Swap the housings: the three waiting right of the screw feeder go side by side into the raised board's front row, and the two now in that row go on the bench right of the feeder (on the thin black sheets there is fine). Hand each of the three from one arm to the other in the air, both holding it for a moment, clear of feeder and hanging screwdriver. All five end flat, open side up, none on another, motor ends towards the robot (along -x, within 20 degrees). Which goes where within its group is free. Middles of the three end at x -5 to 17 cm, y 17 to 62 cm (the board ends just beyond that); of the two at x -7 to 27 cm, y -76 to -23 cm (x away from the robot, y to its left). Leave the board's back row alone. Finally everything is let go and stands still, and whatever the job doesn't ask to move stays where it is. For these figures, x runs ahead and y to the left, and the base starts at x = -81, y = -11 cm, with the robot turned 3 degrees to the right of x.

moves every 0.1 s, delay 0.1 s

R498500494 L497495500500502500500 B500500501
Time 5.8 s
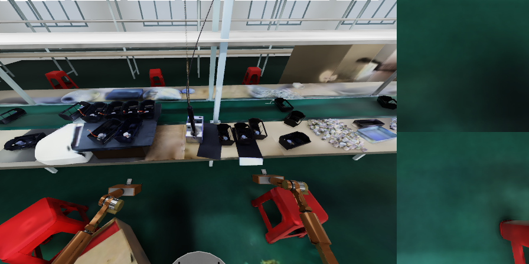C544 R608715361499582558600502500084e615652233 L388721346501579561600499500084e381651218 E500544

R498499488 L492492497499504501500
R493495480500498500500 L486482496499509502500
R489491474500496500500 L480475493499513502500e443485497
R481482473501491500500 L473465492499518502500e424475500
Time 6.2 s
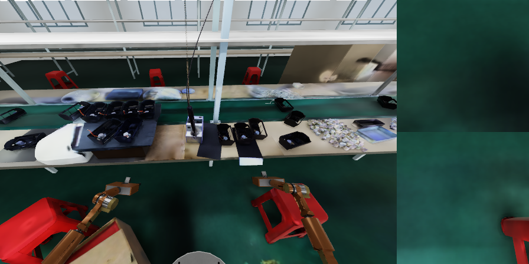C544 R604713354497581558600502503084e616652227 L384713346509579560599500486084e367646219 E500544

R475473473501486500500 L467458491499522503500
R471462481502481500500 L464452491499524504493
R468455490503477500500 L463450491499526504493
R466452495503475500485 L462449492499526504490
